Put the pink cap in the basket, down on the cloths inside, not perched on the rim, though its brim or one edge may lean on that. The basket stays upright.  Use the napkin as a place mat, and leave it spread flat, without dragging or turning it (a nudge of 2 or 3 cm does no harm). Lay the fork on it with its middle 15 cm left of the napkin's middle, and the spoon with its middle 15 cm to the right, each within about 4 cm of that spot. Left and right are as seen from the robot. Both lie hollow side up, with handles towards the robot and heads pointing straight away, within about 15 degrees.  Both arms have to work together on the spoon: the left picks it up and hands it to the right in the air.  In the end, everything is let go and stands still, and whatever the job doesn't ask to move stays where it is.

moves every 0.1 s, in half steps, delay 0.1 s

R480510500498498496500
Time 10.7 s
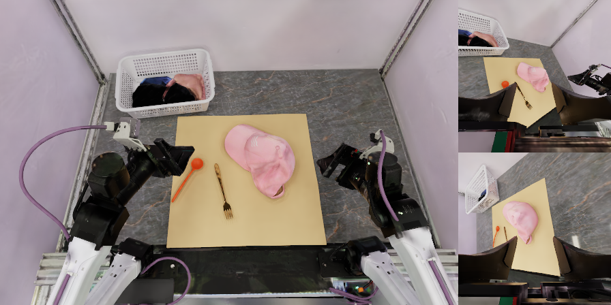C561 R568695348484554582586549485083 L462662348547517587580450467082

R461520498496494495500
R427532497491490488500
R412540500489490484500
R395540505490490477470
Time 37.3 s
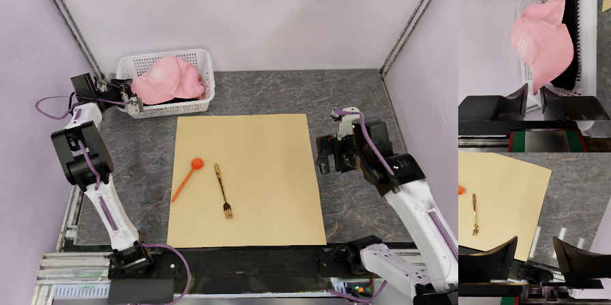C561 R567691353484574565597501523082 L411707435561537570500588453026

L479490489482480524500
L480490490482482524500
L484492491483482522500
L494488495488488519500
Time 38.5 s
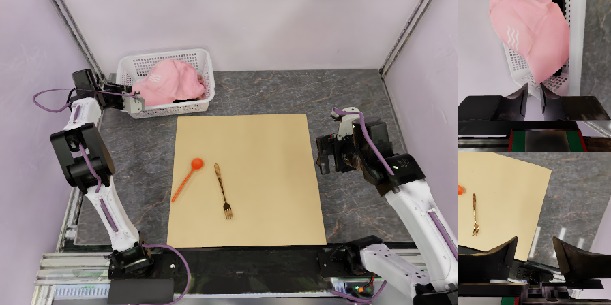C561 R567691353484574565597501523082 L406709433546556569494580440026

L504486505
L502492504
L502496504
hold
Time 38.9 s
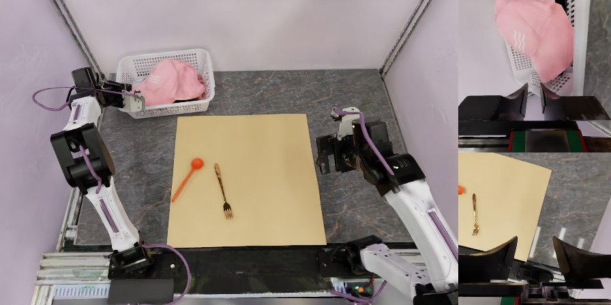C561 R567691353484574565597501523082 L406707433546555570493580441026

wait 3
L485490486
L469476471
L468464453496492499500
L473458437487486497500
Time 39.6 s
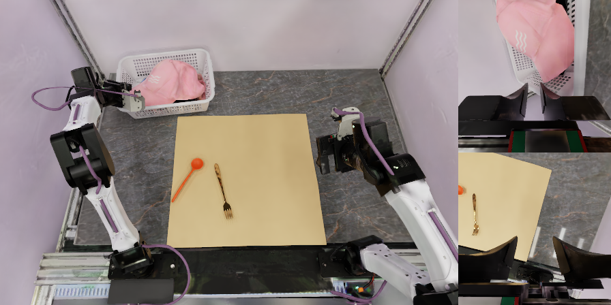C561 R567691353484574565597501523082 L405704432545555570492581442026

L508464410472472497500
L541484390456458494500
L567514373442444493500
L588530371436436491500
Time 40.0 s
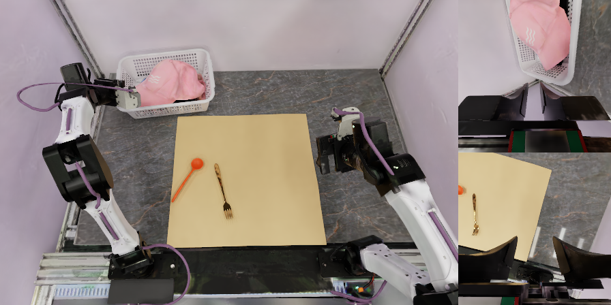C561 R567691353484574565597501523082 L409692420535560571499577436026

L587550373432428493500
L574566370426422494500
L562578369424416497506
L559584367423414499506
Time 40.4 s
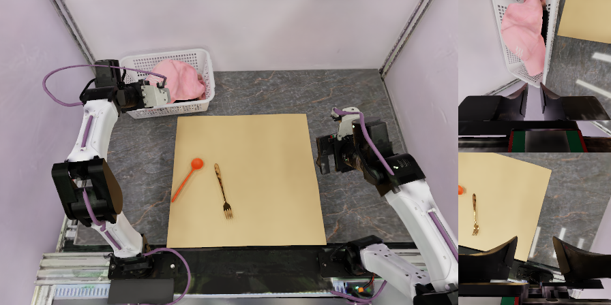C561 R567691353484574565597501523082 L427692406521576561519558421027

L558578368428414503506
L560566375432416503500
L561572381432416506500
L564586380431416508500
